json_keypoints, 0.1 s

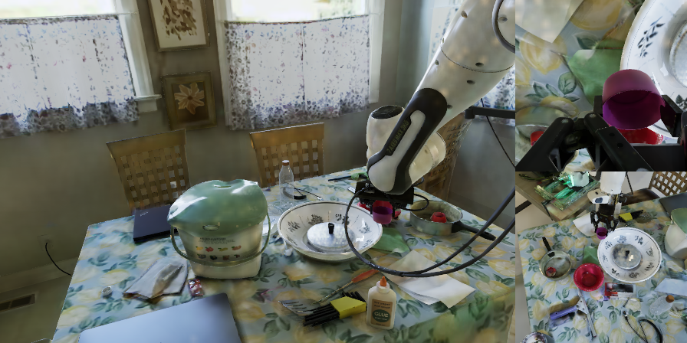R 467 -297 143, 9 -33 -94, 96 30 -1, 57. Camera 160 554 629, 64 -68 -37, -75 -66 -7
{"arm": {"points": [455.5, -256.7, 256.0, 430.0, -307.9, 143.8, 503.3, -285.3, 143.1]}}

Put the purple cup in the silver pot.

{"arm": {"points": [450.1, -302.0, 251.1, 441.2, -348.4, 139.3, 476.8, -340.7, 139.2]}}
